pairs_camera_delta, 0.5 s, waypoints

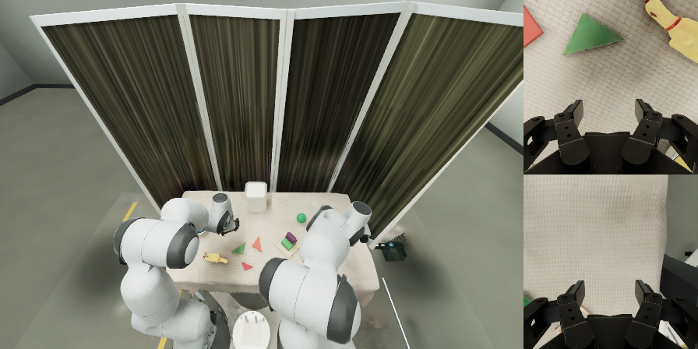R 378 353 983, -1 69 72, -5 72 -69, 61. L -191 335 1155, 1 70 72, -92 29 -27, 62. Camera 1147, 0 -69 -72

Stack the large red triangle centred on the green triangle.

R: position x=+0 y=+0 z=+0 grip=+1 | L: position x=+158 y=+56 z=-8 rotation rx=+0.5 ry=+9.1 rz=+9.5 grip=-1
